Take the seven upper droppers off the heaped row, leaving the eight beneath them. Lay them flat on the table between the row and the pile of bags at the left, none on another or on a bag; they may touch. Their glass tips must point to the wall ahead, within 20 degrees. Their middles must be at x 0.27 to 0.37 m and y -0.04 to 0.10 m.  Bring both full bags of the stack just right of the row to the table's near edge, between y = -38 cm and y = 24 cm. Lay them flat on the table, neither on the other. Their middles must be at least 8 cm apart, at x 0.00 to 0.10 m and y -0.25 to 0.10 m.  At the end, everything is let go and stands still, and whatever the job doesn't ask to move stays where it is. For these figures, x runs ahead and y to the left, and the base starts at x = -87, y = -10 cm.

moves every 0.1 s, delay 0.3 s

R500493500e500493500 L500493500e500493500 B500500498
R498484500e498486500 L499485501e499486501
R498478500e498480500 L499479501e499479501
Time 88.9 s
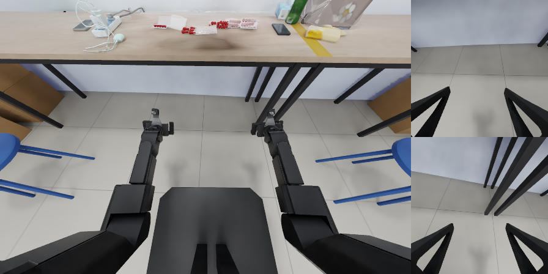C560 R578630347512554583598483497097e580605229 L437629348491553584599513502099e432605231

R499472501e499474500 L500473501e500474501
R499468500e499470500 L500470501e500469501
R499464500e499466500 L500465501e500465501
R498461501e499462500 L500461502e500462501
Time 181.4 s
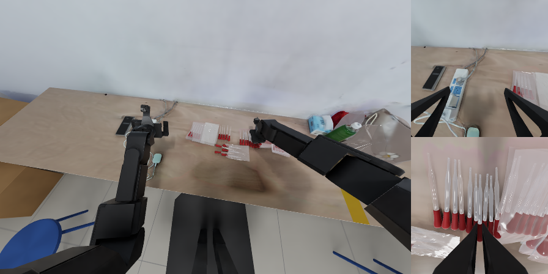C560 R570658331501600500600499503007e607576273 L435613337490554584599513503099e429606221

hold
hold
hold
R500494507500500500508
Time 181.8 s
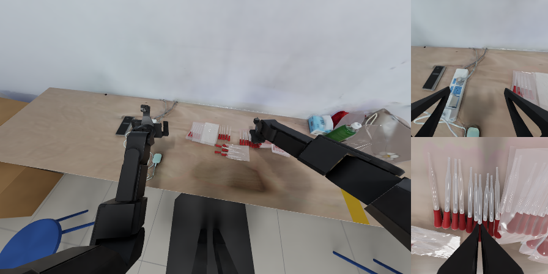C560 R570658331501600499600499503003e607576273 L435613337490554584599513503099e429606221

R500489513
R500479510
R500471504
R497471498503498500500
R500473498503498500500
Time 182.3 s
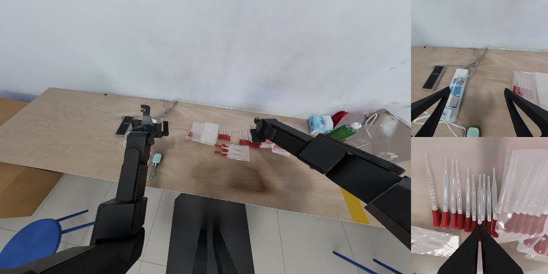C560 R571656332501600497600499502003e607575273 L435613337490554584599513503099e429606221

R499483500
R498491503
R499495503
R499495503
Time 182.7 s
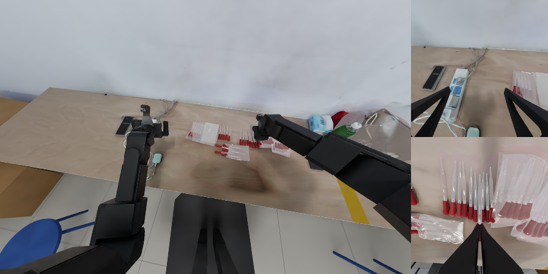C560 R571648330501600497600499502003e611572272 L435613337490554584599513503099e429606221

R500495503
R501496503
R501497502
R501498502
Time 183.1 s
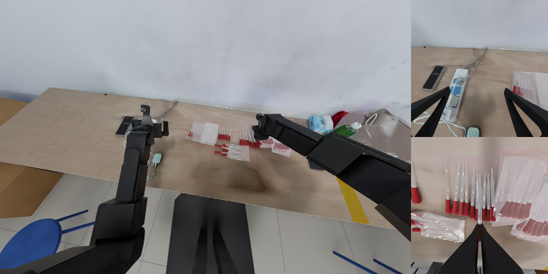C560 R570647330501600498600500503003e611572272 L435613337490554584599513503099e429606221

R501498501
hold
hold
hold
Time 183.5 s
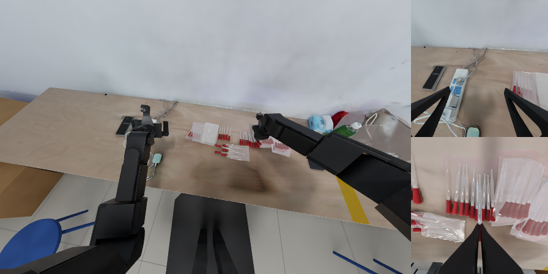C560 R570647331501600499600499503003e611572272 L435613337490554584599513503099e429606221

hold
R496500502500501500500
R492500503
R482502507501503500500
R472504510502505501500
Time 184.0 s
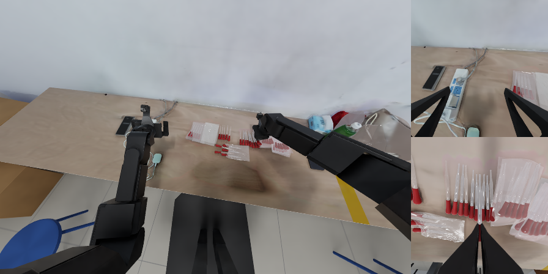C560 R571647331501600499600499503003e611572272 L435613337490554584599513503099e429606221

R457506513502505502500
R454507516502506501500e464510522
R452509518503507500500e458510523
R452511517502507500500
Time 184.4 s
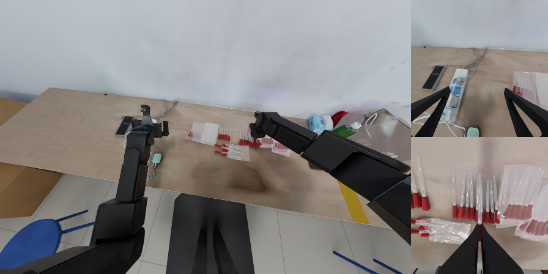C560 R565646334502600501600498497003e606574275 L435613337490554584599513503099e429606221

R459520510501505500500
R469525507500504500500
R485524502498503499500
R492522499498502499500
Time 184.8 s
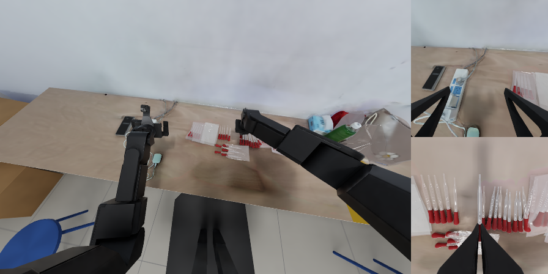C560 R547649342502600507599499487003e592578283 L435613337490554584599513503099e429606221

R494517499
R491514496
R491510495
R493507495
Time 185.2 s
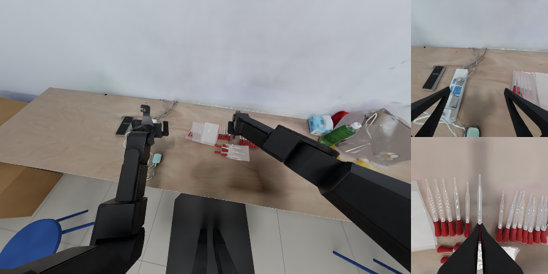C560 R541657344504600508599498485003e582581285 L435613337490554584599513503099e429606221

R495505495
R496505495
R495505495
R495505495
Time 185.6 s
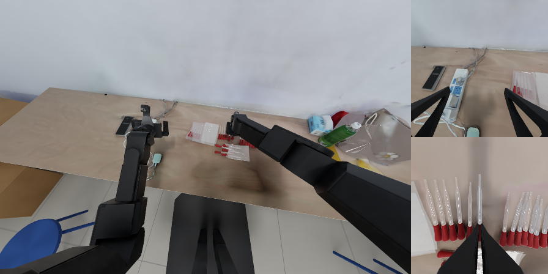C560 R539658344504600508599497485003e579582286 L435613337490554584599513503099e429606221

R495503496
R497503496
R500502497499500501514
R500502497499500501509
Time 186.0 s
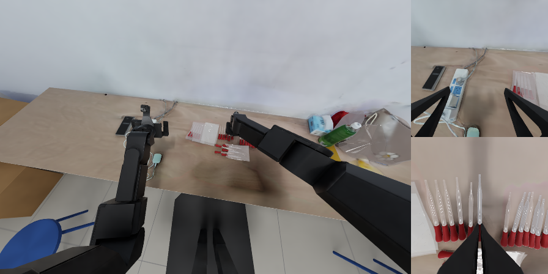C560 R539659345504600508599498485003e579582286 L435613337490554584599513503099e429606221

R501502497499500500505
R501502497
hold
hold
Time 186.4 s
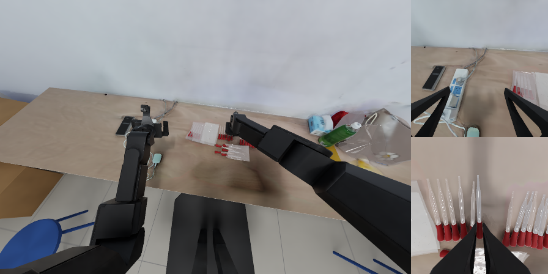C560 R538659344502600507599499485011e578582286 L435613337490554584599513503099e429606221

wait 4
R501496504
R501492509
R502480521500499500500
R503469532501497500500
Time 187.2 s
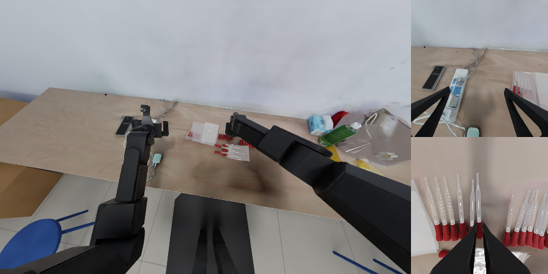C560 R538659344502600507599499485011e578582286 L435613337490554584599513503099e429606221

R523467530503493499500
R544476514502491499500
R565490496501491498500
R569495490500491498500
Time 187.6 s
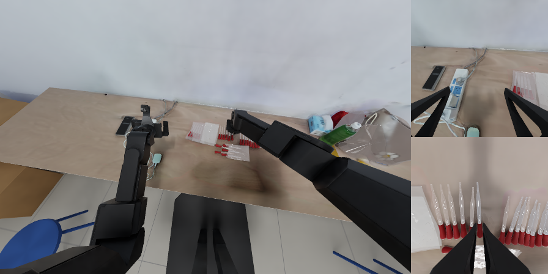C560 R539654348501600504599499489011e581578288 L435613337490554584599513503099e429606221

R558497485499490499500
R551496487499489499500
R541499486499493499500
R536504483500497499500e523498479
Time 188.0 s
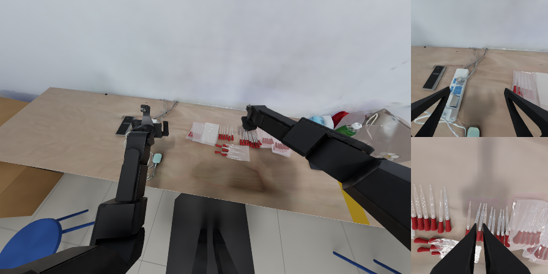C560 R562650348501600504600499503011e597572285 L435613337490554584599513503099e429606221

R518508483e514504482
R505509486
R498500497
R497495503
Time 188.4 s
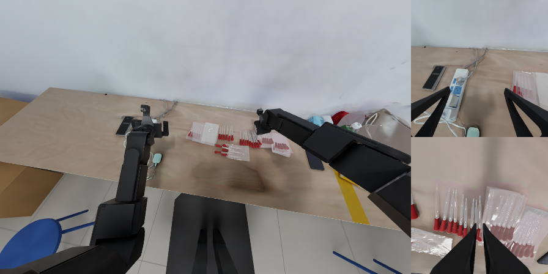C560 R578652341501600502599498512011e608569278 L435613337490554584599513503099e429606221

R500495504
R500495504
R500495504
R500495504
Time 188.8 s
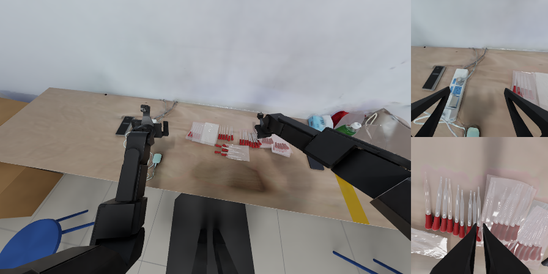C560 R578654338501600502599499513011e609571275 L435613337490554584599513503099e429606221

R500495503
R501496502
R502497502
R502498502
R501498501
hold
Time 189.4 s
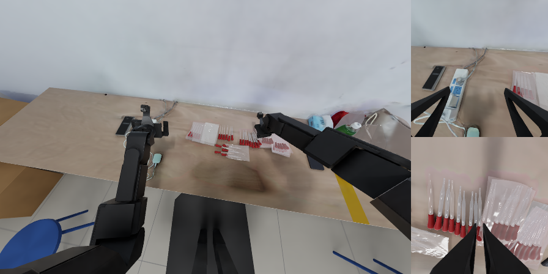C560 R577654339501600502599499513011e609571275 L435613337490554584599513503099e429606221

R501503496499500500500
R501507492498500500500
R501510489
R501513485496500500500
R501512484496500500500
R500509488
R500507491
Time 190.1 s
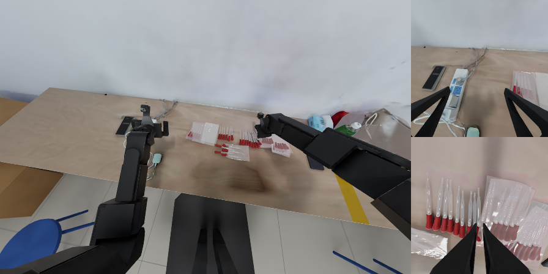C560 R578655338501600502599499513011e609571275 L435613337490554584599513503099e429606221

R500506492
R500504494
R501504494
R501504494
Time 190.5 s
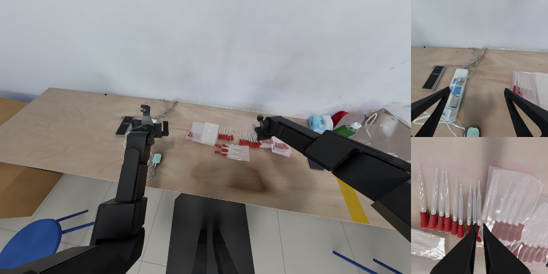C560 R578656336501600501599499513011e610572274 L435613337490554584599513503099e429606221

R501504494
R500504495
R500503496
R500501498
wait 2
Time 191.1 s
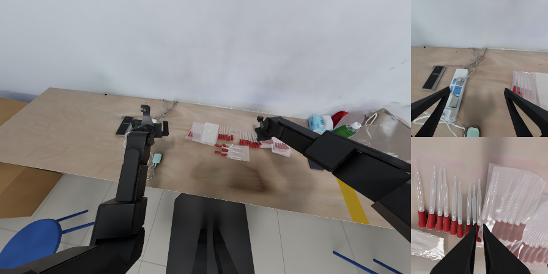C560 R578657335501600500599499513011e610572274 L435613337490554584599513503099e429606221

hold
R499500498
R499502497
R500502497499500500495
R500502497499500500495
R500500499499500500495
R499500498500500500495
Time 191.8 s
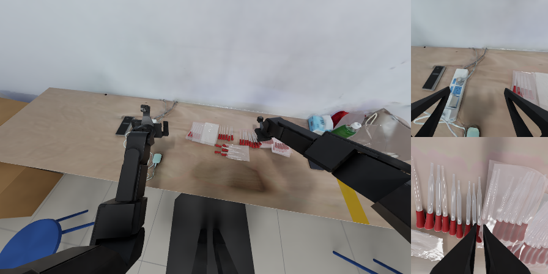C560 R578658334501600500599499513010e610573273 L435613337490554584599513503099e429606221

R499500499500500500495
R500500498499500500495
R500501499500500500495
R499495505500500500508
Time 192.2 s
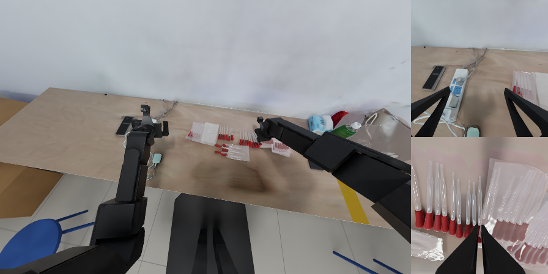C560 R578658334501600500599499513005e610573273 L435613337490554584599513503099e429606221

R500490511
R499480509
R499471506
R498467504503499501500
R497469503503499501500
R495479505503499501500
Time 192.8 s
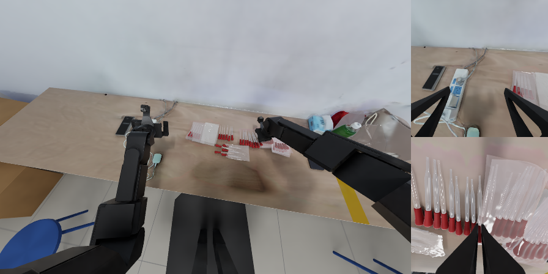C560 R579657333502600497599498512005e610572274 L435613337490554584599513503099e429606221

R495487509503499502500
R497492509
R499492509
R499492509
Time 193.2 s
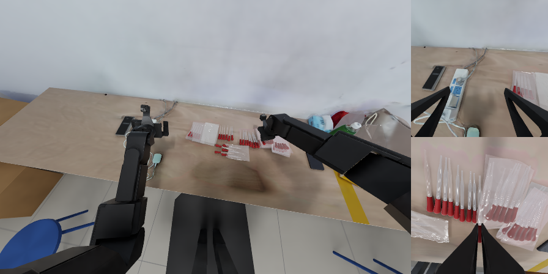C560 R579649331502600497599498513005e614569271 L435613337490554584599513503099e429606221

R499492509
R499493508
R499494506
R499496504
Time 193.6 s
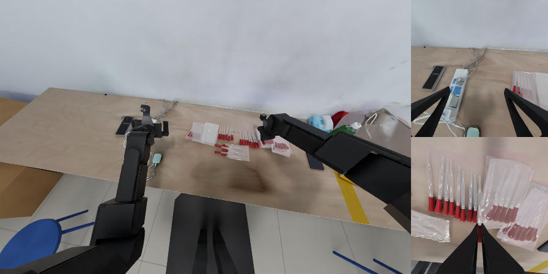C560 R579649331502600497599499513005e614569271 L435613337490554584599513503099e429606221

R499499501
hold
hold
R495499502501501500500
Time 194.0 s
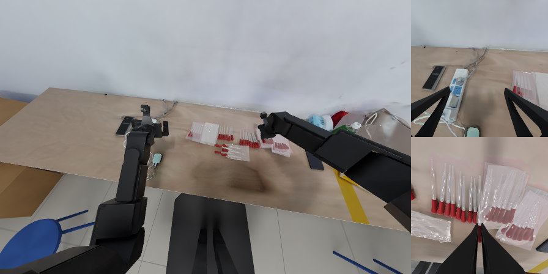C560 R579647333501600498599499512005e614569272 L435613337490554584599513503099e429606221

R491500503
R480501505502504500500
R468502508504506500500
R453503511505506501500
R448503511505508501500
R445506512506509502500
